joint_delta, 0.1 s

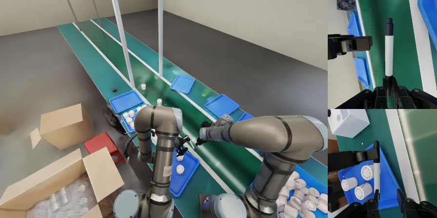R joints -86 -115 -125 -42 120 -24, 421 -201 163, -21 48 -85, 34 -78 -53, 37. L joints -97 -145 -134 54 51 -231, 468 -128 145, 48 -68 -55, -20 53 -83, 14. Camera -45 71 1126, 65 1 -76, 3 -100 1

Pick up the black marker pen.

R505491495515501506499 L489447534549502452486
